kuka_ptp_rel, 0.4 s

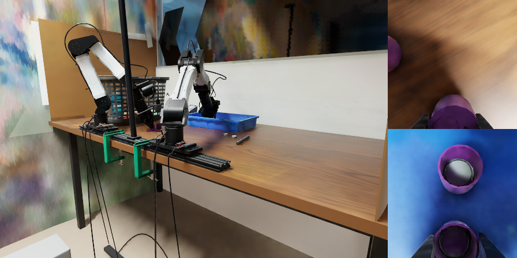R joints 27 141 109 -27 10 16, 539 -8 30, 54 8 -84, 16 -99 1, 26. L joints -32 70 21 -17 1 0, 199 127 28, 35 -22 -91, -54 -84 0, 26. Camera -519 -792 242, 74 64 -20, 66 -75 0

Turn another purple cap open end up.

R: PTP_REL {A1 -0.10, A2 0.25, A3 0.38, A4 -0.14, A5 -0.48, A6 -0.59}
R: GRIP(53.7)
L: PTP_REL {A1 0.46, A2 -4.86, A3 4.98, A4 -6.39, A5 0.63, A6 0.10}
L: GRIP(20.2)
